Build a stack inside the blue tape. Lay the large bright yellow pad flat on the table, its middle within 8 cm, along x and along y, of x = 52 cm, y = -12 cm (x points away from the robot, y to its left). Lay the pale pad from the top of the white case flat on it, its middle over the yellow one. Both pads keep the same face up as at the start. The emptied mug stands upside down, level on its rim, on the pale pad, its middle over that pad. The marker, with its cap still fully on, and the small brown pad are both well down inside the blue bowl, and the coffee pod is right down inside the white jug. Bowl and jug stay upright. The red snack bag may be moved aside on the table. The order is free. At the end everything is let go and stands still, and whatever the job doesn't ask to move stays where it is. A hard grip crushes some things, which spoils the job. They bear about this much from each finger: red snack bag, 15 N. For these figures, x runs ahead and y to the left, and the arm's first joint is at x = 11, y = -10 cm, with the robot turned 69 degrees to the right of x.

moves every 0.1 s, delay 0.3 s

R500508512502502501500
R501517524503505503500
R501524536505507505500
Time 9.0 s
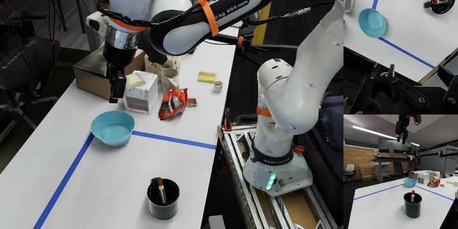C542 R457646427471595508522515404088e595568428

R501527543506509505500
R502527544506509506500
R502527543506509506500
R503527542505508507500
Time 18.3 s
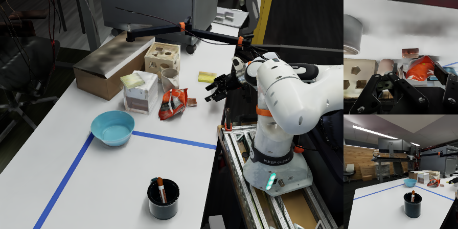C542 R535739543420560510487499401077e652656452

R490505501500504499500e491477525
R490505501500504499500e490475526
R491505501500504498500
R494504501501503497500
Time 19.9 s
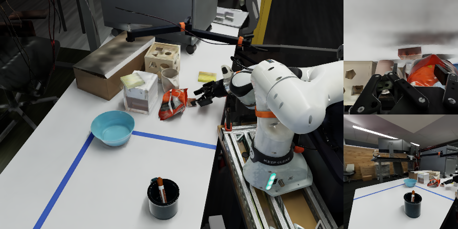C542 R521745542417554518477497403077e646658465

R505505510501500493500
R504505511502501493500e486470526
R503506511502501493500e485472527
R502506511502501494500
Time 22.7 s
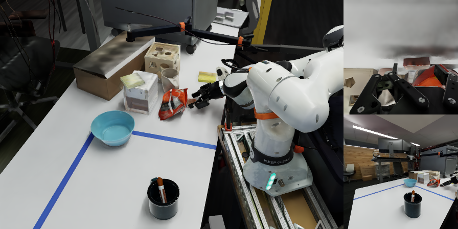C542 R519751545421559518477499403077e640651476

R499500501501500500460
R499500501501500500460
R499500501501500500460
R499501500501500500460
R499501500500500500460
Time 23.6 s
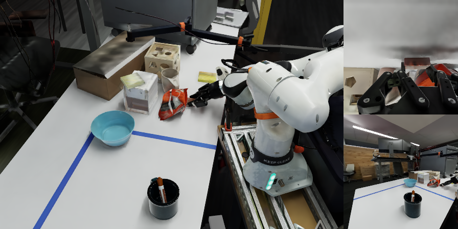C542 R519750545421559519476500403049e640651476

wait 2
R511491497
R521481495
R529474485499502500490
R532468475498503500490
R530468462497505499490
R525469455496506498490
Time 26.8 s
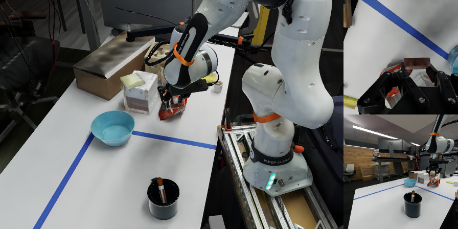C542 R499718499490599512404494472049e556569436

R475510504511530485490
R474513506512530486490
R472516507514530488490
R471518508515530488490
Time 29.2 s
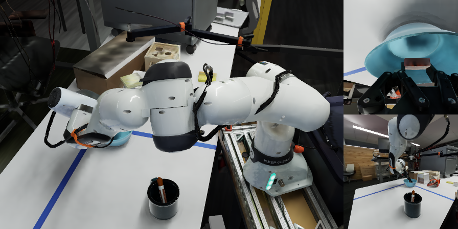C542 R443742496542578545429497570049e499635399

R512517505500507498490
R512514505500507498490
R512512505500507499490
R513511505499507499490
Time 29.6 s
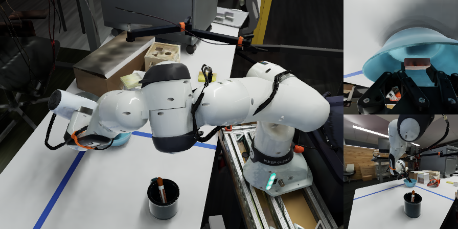C542 R443744496543578545429498570049e499636400

R513510505499507499490
R513510505499507499490
R511508505499506499490
R507506503500504499490
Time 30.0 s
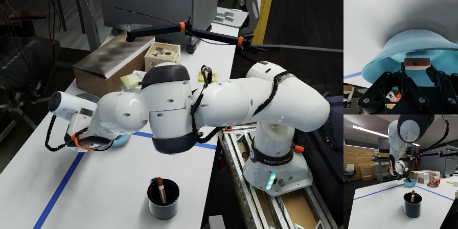C542 R443745496543578545429498571049e499637400

R503503501
hold
R499499497
R499499498
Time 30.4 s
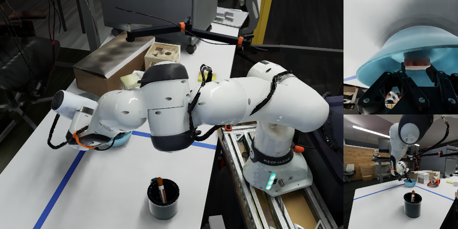C542 R446748497546578542433499574049e498638402

hold
hold
R502499500
R502499500
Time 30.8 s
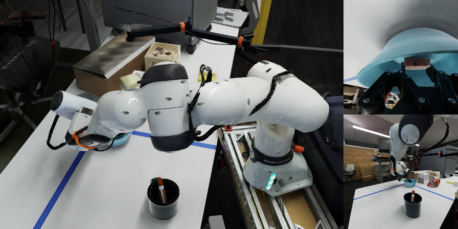C542 R446748497546578542434499575049e498638403

R502499500
R502499500
R502499500
R502499501
R502498501
R501498501
R501498501
R500498501
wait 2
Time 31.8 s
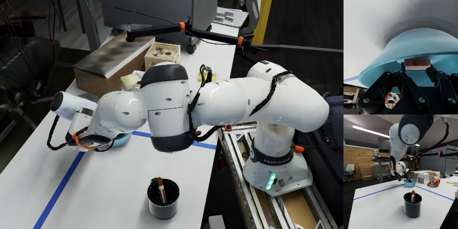C542 R446748497546578542433499575049e498638402

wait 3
R500500500500500500514
R500500500500500500508
R500500500500500500508
hold
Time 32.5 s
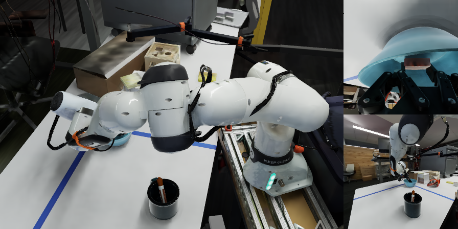C542 R446747497546578542433499575049e498638402

hold
hold
hold
hold
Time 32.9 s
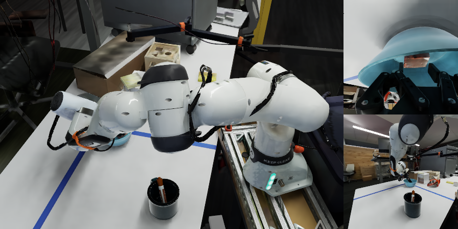C542 R446747497546578542433499575056e498638402

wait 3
R497487497
R494473495
R494462493497498500500
R497456490494496500500
R508463493489490502500
R519472497484486503500
R527483501482481505500
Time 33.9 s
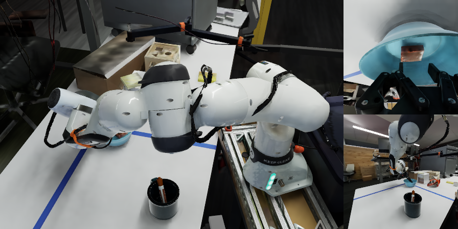C542 R444741497545578544433497574056e499636401

R530490502481479507500
R531495499480478508500
R529498495480477509500
R528498494482476510500
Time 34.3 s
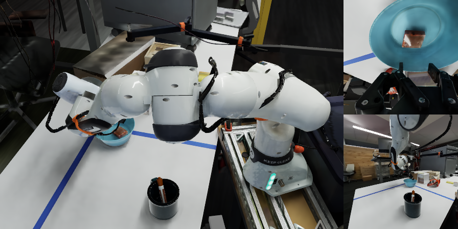C542 R447733499538583542423503564056e502625399

R526497495483475510500
R526495496485474509500
R526494498487473509500
R525492499490473508500
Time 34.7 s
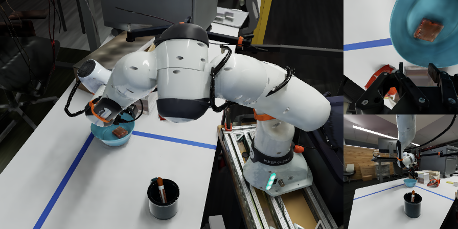C542 R457732503525590537410507544056e506611402

R525491500492472508500
R525490501494472507500e533453547
R526490502496472506500
R526488503499471504500
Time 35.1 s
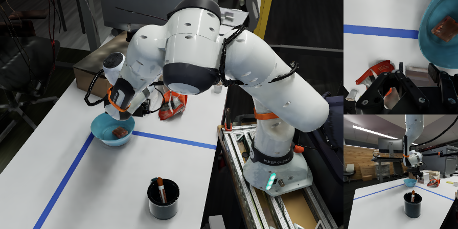C542 R466732505512593534402506518056e512599411

R526487504501471503500
R526486505503471500500
R526486506504472499500
R525486507506473496500
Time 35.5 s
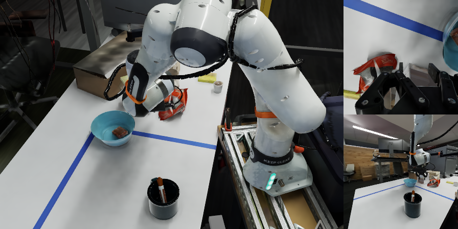C542 R475732508501594534400504491056e517590421

R525487507506474494500
R525488508507475491500
R525488510508475489500
R524487511509476487500
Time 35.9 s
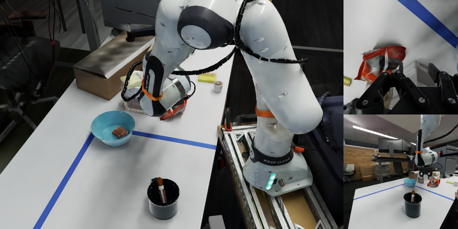C542 R483730511495592538407510465056e522585428

R523488511509477486500
R522489512510479484500
R522491515511480482500
R522491518511480480500
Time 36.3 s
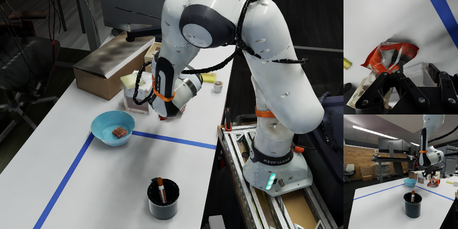C542 R491728513497590543419523446056e524584426

R522492519511481479500
R522492521510482477500
R523493522509483476500
R522493522507483475500
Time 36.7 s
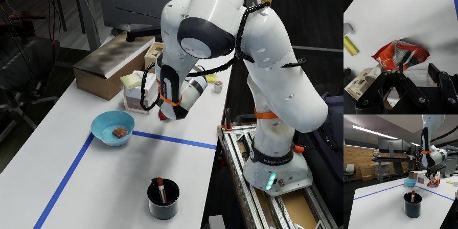C542 R498726515503587549436540434056e522586419

R522493523506484475500
R521493524505485474500
R520494524504486474500
R518494526503486474500
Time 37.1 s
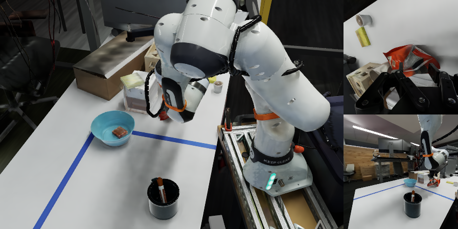C542 R506725519513582556458556428056e517592411

R516494527502487473500
R516495528501487473500
R515496528500488473500
R515497529499489473500
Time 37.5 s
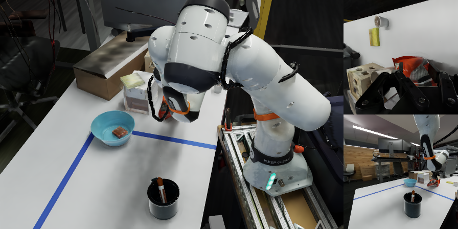C542 R514725523524576560483564425056e513599407

R516498531497489473500
R516499533495490473500
R517500534493490474500
R517502535490491475500
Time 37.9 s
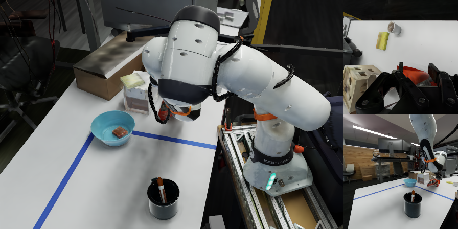C542 R520725528537569563509564424056e508605406

R517503535488491476500
R517504537485492477500
R516504538483492479500
R516504540481493481500
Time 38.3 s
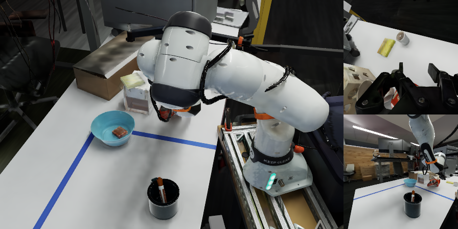C542 R527725536548562562532553422056e505610411

R516503541479493484500
R515503539478494487500
R511503534479495490500
R507502528481496492500
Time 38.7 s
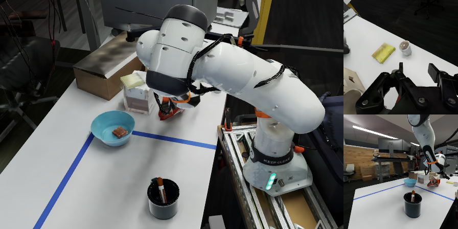C542 R535726546557560556548531418056e503611423

R500500518486498496500
R498502513490499498500e514486529
R498504509493499499500
R499506507494499500500
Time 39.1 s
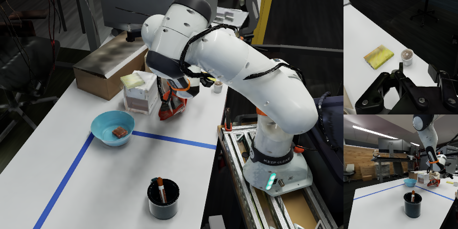C542 R542727556562561548555510417056e504610438

R501505507495499500500
R501505508496499500500
R500504509496499500500
R500505510496499500500
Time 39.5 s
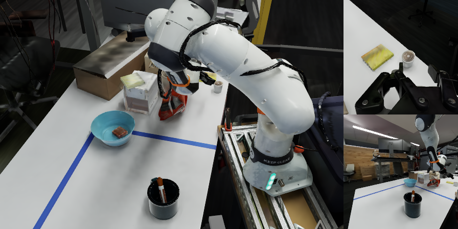C542 R543728558563562546556504417056e506609443

R500505510497499500500
R499504509
R497502508
R496502507
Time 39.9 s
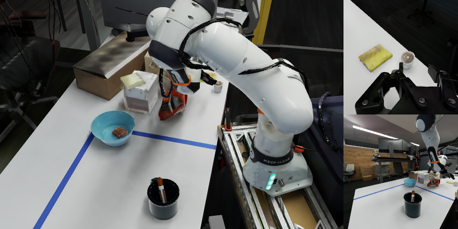C542 R545730559564563544556502417056e506609446

R495502506
R495502506
R496502506
R497501505
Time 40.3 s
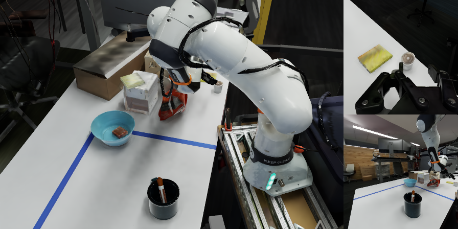C542 R545730560564563544556501417056e506609447

R499500504
R499500501
hold
R499500498
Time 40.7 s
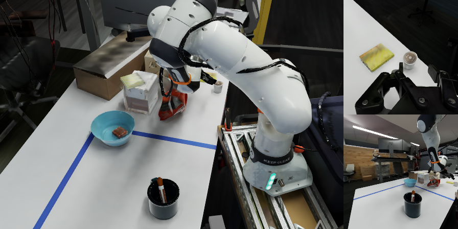C542 R544730561563564544557501418056e507609448

R500499497
R500499498
R500499498
R500499498
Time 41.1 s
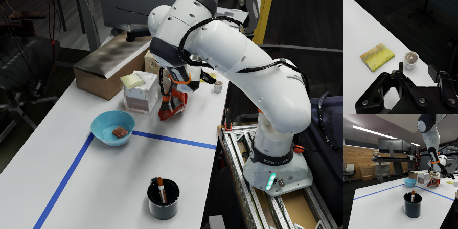C542 R544731562563564544557500418056e507609449

R502501500
R503502501500501501500
R505504503
R507506504500502501500
R507508506
R506509507500503501500
R504508507
R504508507
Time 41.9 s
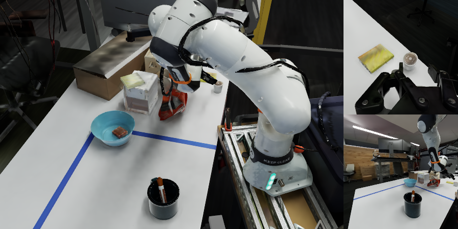C542 R546731562564564543556500417056e507609450

R505508507
R506509507
R507511507501502499500
R507512508
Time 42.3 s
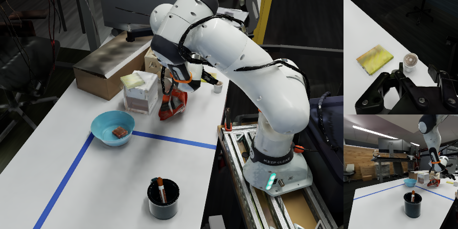C542 R547732563564565541554500416056e508610452

R508512509
R507511508
R507511508
R506512508
